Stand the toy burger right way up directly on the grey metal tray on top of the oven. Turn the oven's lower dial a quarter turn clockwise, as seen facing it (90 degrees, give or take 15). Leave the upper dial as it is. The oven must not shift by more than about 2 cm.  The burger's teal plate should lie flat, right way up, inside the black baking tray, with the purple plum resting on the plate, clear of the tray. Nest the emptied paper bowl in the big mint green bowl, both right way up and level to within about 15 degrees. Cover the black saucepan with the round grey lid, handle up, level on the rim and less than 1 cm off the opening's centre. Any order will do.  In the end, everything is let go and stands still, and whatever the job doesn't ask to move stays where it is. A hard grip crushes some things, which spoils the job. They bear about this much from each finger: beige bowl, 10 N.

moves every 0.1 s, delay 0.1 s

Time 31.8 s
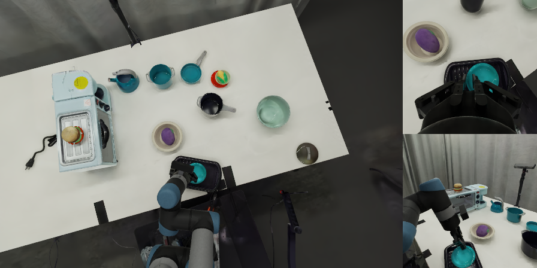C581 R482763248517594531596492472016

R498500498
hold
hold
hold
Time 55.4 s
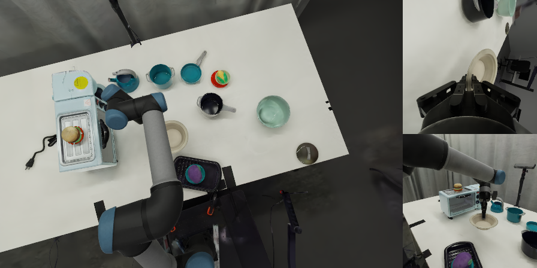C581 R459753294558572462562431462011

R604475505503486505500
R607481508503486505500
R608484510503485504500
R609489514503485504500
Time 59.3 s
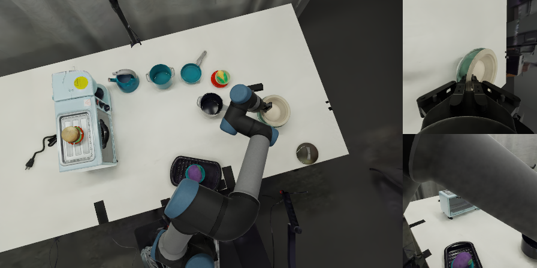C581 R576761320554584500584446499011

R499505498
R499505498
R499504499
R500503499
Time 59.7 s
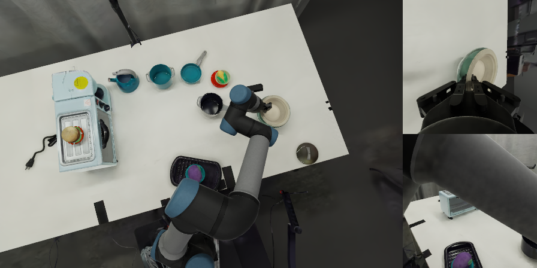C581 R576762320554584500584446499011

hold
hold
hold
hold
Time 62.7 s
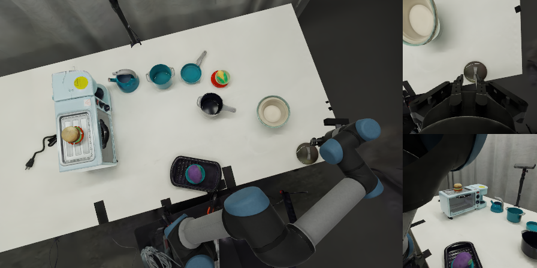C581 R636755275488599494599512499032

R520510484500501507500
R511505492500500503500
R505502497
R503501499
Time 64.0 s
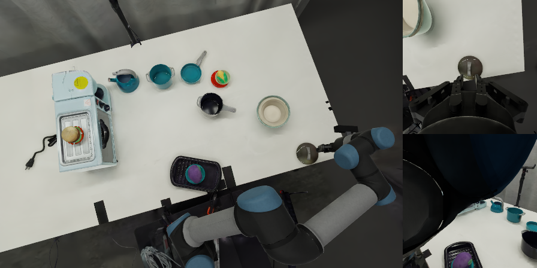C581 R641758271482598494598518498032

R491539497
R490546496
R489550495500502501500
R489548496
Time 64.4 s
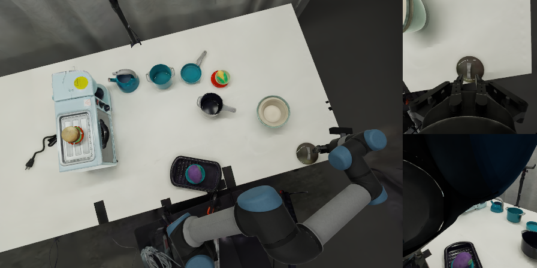C581 R640767270482598494598517498032

R490544496
R492533497
R495522497
R496513498
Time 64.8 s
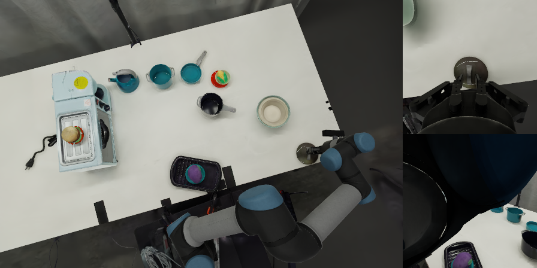C581 R638776269482598494598518497032

R497507498
R498504499
R498503499
R499502499
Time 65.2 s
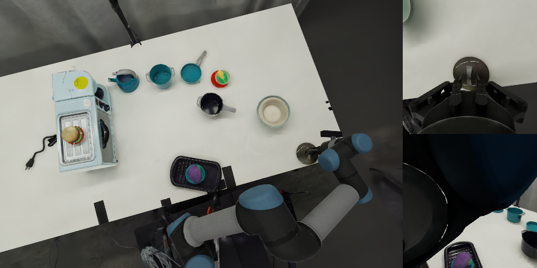C581 R637778269482598494598518497032

hold
hold
hold
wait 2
R500500500500500499468
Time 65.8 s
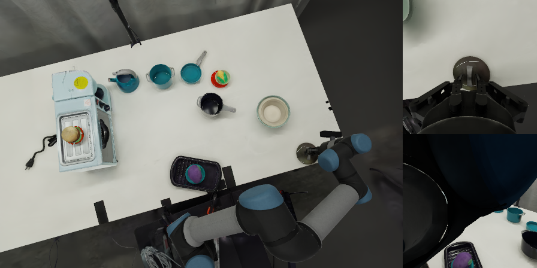C581 R637778269481598494598518496032

R500500500500500499468
R500500500500500499468
hold
R500498501500500500478
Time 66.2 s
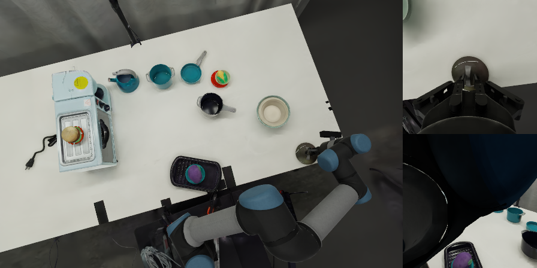C581 R637779269482598494598518496013

R500498500499500500487
R500498500499500500487
R500498501500500500487
hold
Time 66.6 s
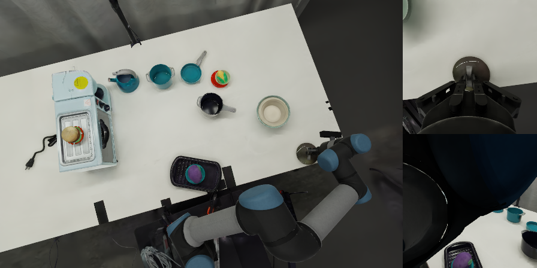C581 R637778269482598494598518496013

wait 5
R500489500
R500479500
R499461500
R498445500
R488436504500498500490
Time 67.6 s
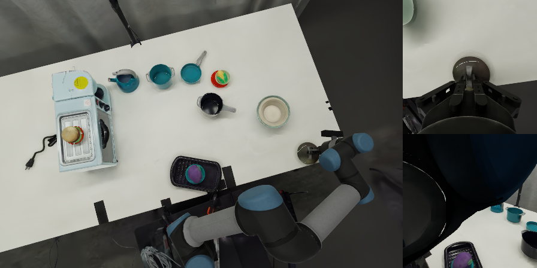C581 R637773269482598494598518496013

R477431508500496500490
R457433515500491500490
R439437521500487499490
R425442525500484499490
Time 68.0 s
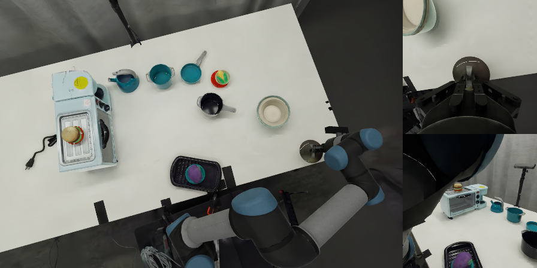C581 R630757272482598493598518501013

R416447527500483499490
R410454529499482500490
R406459530499481500490
R403467530499481500490
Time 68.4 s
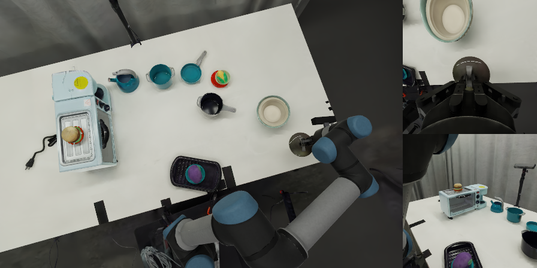C581 R610745279483598491597518515013

R401473531500481500490
R400482531500481500490
R399489532500481500490
R398495532500481500490
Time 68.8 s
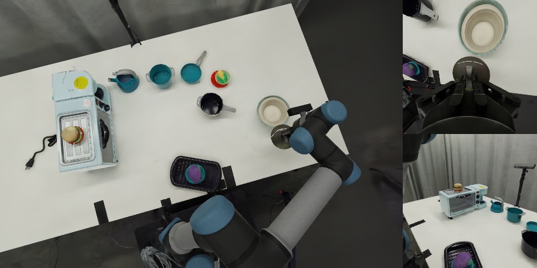C581 R587739287485598488594518530013

R398500532500481500490
R398502532500481500490
R398504532500481500490
R398504533500481500490
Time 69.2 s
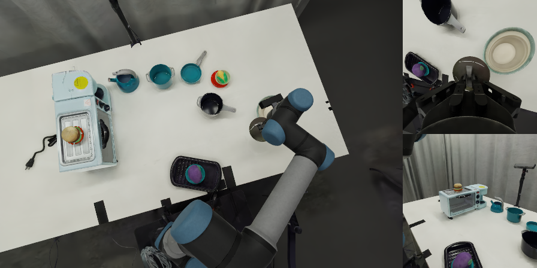C581 R562739296487598486588518545013

R398505533500481500490
R403504531500483499490
R408504529500484499490
R424504523500487500490
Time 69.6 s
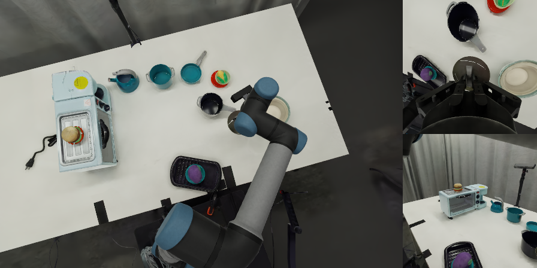C581 R538739304489598485580518558013

R439505519499489500490
R460504512499493500490
R476503508499495500490
R487503504
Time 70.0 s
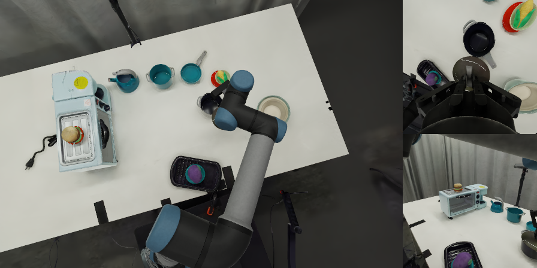C581 R524740308491598484575518564013

R494502502
R498502500
R500502500
R500502499
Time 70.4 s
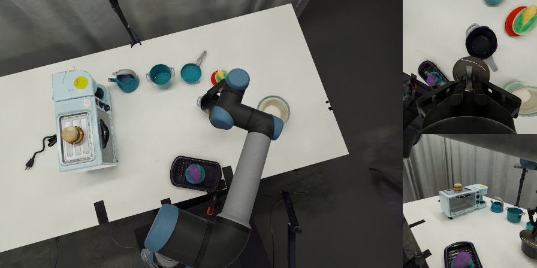C581 R523741309491598483574518565013

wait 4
R496505509
R491509519
R483515536
R476520550
R473524556
R472527558
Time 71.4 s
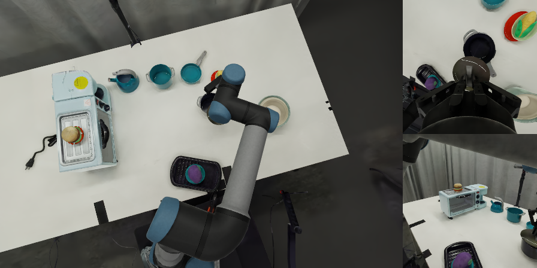C581 R519745318491598483574518565013

R477529548
R482530537
R488530524
R492529515
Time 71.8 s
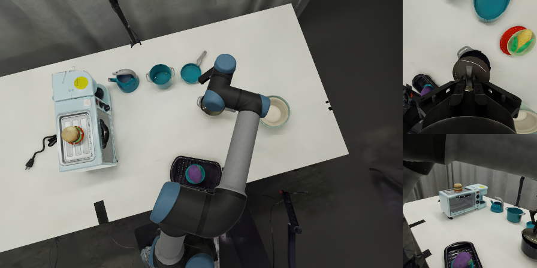C581 R513753329491598482574518565013

R496522508
R498514505
R498508502
R499504501
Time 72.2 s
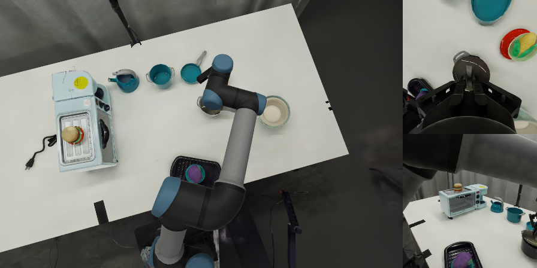C581 R513757330491598483574518565013

R499502500
R499502500
hold
hold
hold
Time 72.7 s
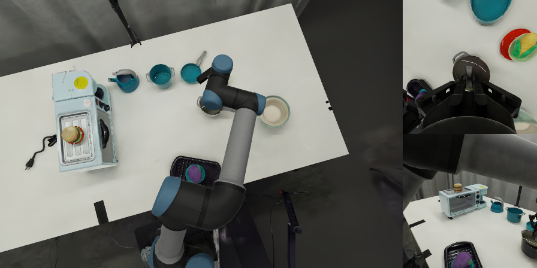C581 R513757330491598483574518565013

hold
R500499500500500500519
R500499500500500500519
R500499500500500500519
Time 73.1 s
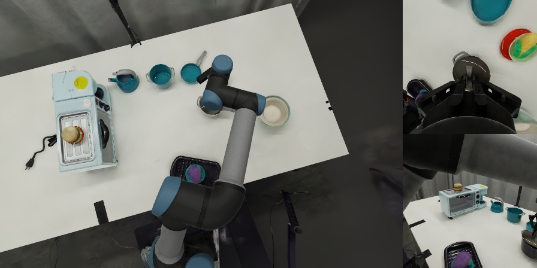C581 R513758330491598483574518565013

R500499500500500500519
R501490501500500500515
R501480503
R501465502
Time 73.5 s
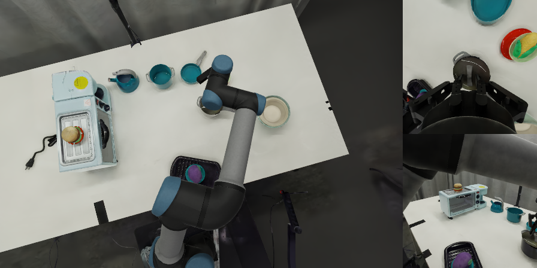C581 R513757330491598482574518565032

R501453500
R500441496
R500433493
R499437492
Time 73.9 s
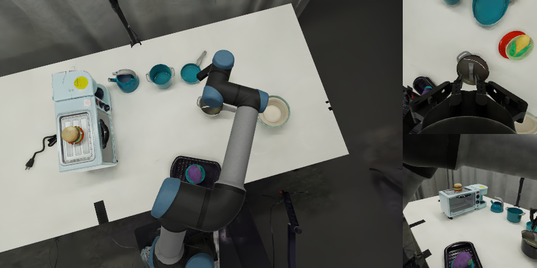C581 R512747330491598482574519565032

R499443492
R500458494
R501471496
R501481498
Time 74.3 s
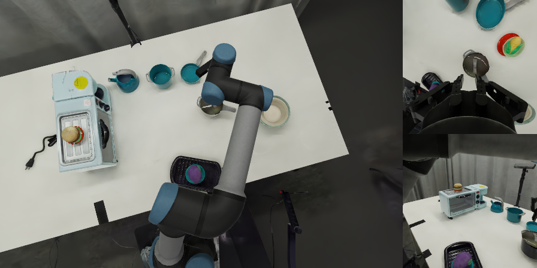C581 R512736328491598482574519565032

R502487500
R502492500
R501496501
R501499501
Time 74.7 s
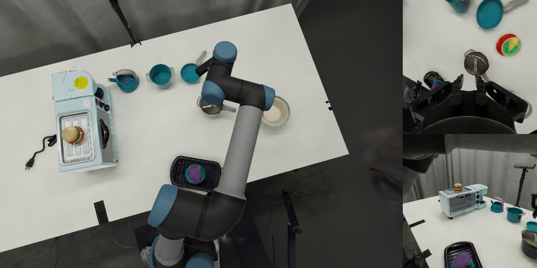C581 R512732328491598483574518565032

hold
R500502501
R500503500
R500503500
R500503500
R500503500
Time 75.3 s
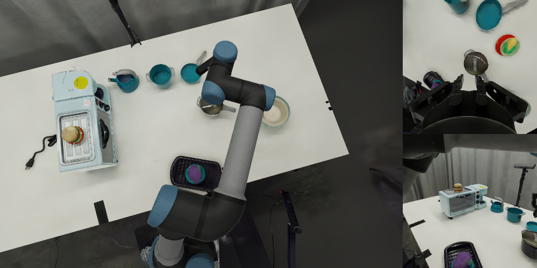C581 R512732328491598483574518565032

R500502499
R500502499
R500502499
R500502499
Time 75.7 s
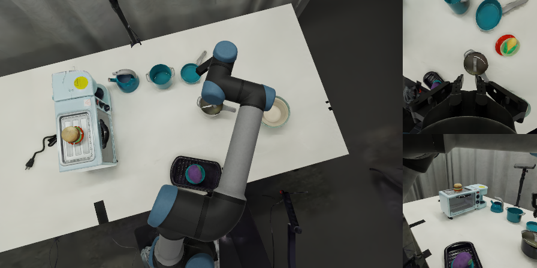C581 R512732328491598483574518565032

hold
hold
hold
hold
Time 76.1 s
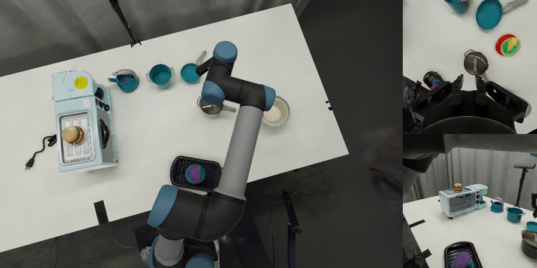C581 R512732328491598483574518565032

hold
hold
hold
hold
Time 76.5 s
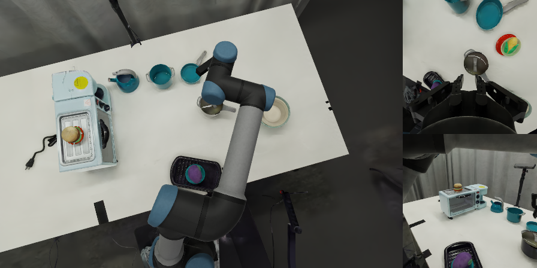C581 R512732328491598483574518565032

done
